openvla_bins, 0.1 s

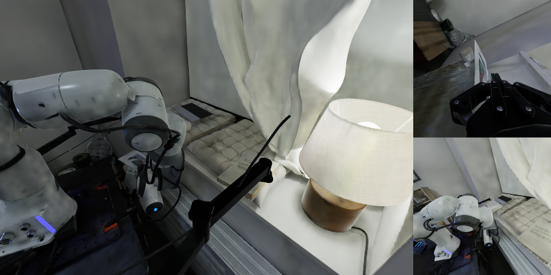R -375 175 1026, -47 -35 81, 30 -93 -22, 3. Camera 537, 0 -85 -52

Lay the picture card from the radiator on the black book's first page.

121 127 130 129 128 123 81
